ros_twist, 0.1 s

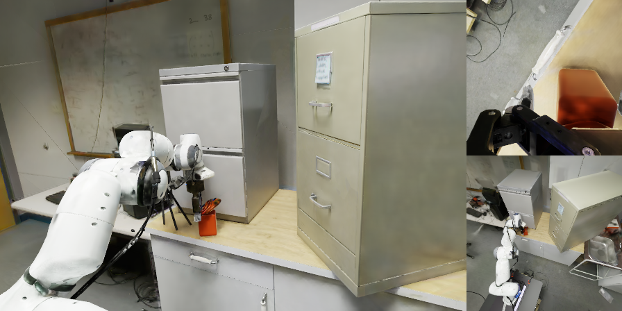R 694 226 83, -6 -8 -100, 81 58 -9, 83. Camera -177 -528 627, 81 53 -25, 53 -84 -6

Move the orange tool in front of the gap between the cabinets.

twist: {linear: {x: 0.000, y: 0.000, z: 0.000}, angular: {x: 0.00, y: 0.00, z: 0.00}}
gripper: {position: 0.083}
